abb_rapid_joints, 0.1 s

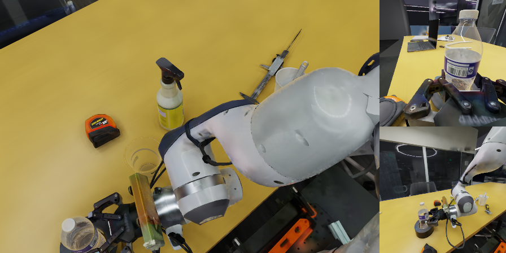R joints 16 9 19 -148 139 121 11, 392 435 93, 32 93 -16, 94 -33 0, 62. Camera 128 352 829, 41 -31 -86, -60 -80 0
MoveAbsJ [15.8,9.1,19.1,-148.1,139.0,120.7,10.7], vmax, fine, tool0;
g_MoveTo 61.7;

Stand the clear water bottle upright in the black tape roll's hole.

MoveAbsJ [15.8,9.4,19.1,-147.9,139.1,120.7,10.6], vmax, fine, tool0;
g_MoveTo 87.4;
